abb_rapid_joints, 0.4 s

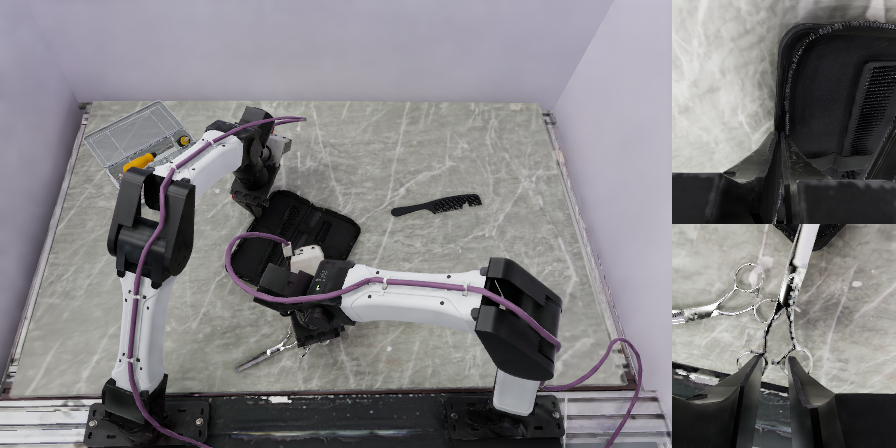R joints 70 104 74 -48 14 53, 137 27 68, 31 11 -95, 27 -96 -2, 19. L joints -20 128 100 -49 3 1, 422 141 28, 20 -14 -97, -37 -93 6, 4. Camera -167 25 960, 51 -4 -86, -2 -100 4
T_ROB_R: MoveAbsJ [70.0,104.2,73.9,-47.6,14.4,52.8], vmax, fine, tool0;
T_ROB_R: g_MoveTo 19.0;
T_ROB_L: MoveAbsJ [-19.9,128.3,100.3,-48.5,3.1,0.9], vmax, fine, tool0;
T_ROB_L: g_MoveTo 3.5;

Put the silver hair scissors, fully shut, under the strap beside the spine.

T_ROB_R: MoveAbsJ [66.3,113.4,88.5,-60.2,8.7,63.3], vmax, fine, tool0;
T_ROB_R: g_MoveTo 0.0;
T_ROB_L: MoveAbsJ [-23.8,127.0,97.7,-48.3,1.5,-5.1], vmax, fine, tool0;
T_ROB_L: g_MoveTo 0.0;
